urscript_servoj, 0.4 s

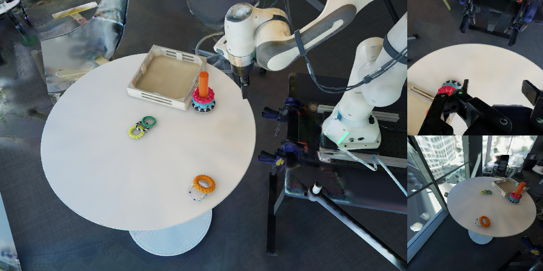R joints 2 -13 4 -142 -6 120 -3, 410 21 282, -13 -13 -98, -25 96 -10, 88. Camera 429 824 1166, 9 -54 -83, -99 -16 0
servoj([0.0372, -0.2291, 0.0736, -2.4711, -0.1080, 2.1005, -0.0603])
rq_move(2)

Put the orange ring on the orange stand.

servoj([0.0881, -0.1174, 0.1089, -2.4153, -0.0560, 2.1726, -0.1075])
